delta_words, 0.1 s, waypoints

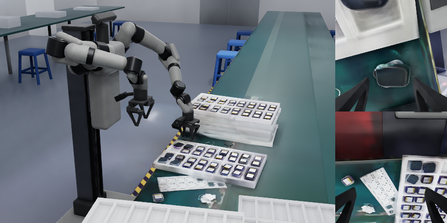R -108 589 1518, 0 100 -1, 35 1 94, 89. L 102 800 1832, 1 100 0, -78 1 62, 56. Camera 828, 0 34 94, 100 0 0

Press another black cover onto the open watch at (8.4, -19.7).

R right 1 tipaway 0 L down 5 tipaway 0 open 2
